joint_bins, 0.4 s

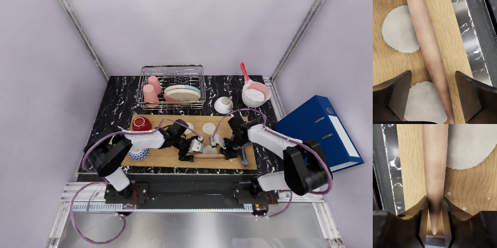R joints 21 82 41 -48 -29 -66, 168 -182 39, -14 46 -88, 99 0 -16, 21. L joints -47 98 47 -6 42 48, 175 -19 42, -21 -75 -63, -96 29 -3, 66. Camera -121 11 854, 51 1 -86, 0 -100 -1

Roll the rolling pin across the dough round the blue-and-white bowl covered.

127 127 127 138 132 127 104 129 129 129 138 108 112 163
